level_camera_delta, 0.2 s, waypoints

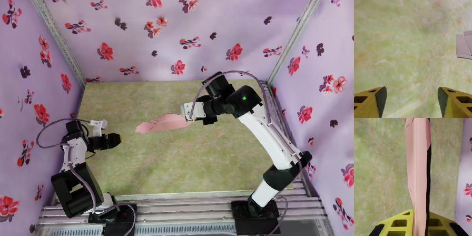R 71 649 445, -49 81 32, -19 -46 87, 2. L -276 850 441, 58 64 50, 79 -58 -18, 55. Camera 986, 1 84 55, 100 -1 0

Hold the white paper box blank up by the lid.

R500500501471547519498 L490506494514531521501
